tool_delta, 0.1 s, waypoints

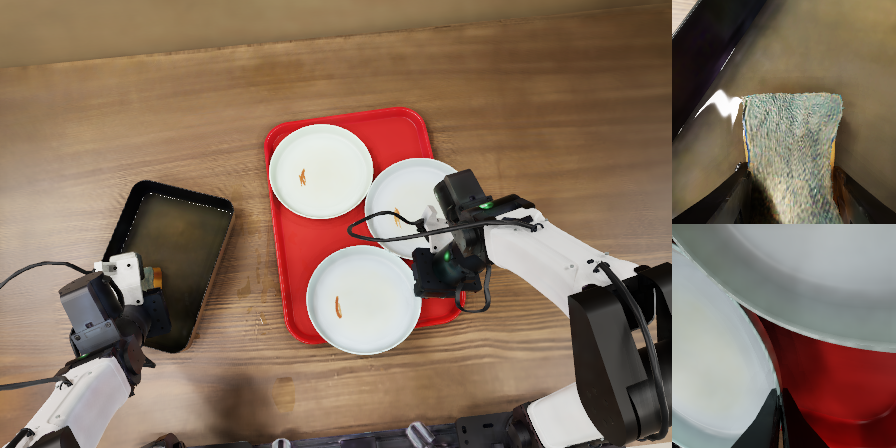R 123 827 176, -35 92 -17, 93 37 6, 3. L -324 840 168, -14 83 54, 97 0 25, 45. Camera 861, -1 94 33, 100 1 0

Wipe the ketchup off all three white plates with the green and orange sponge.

R500500500500500500497 L503500498499500501495
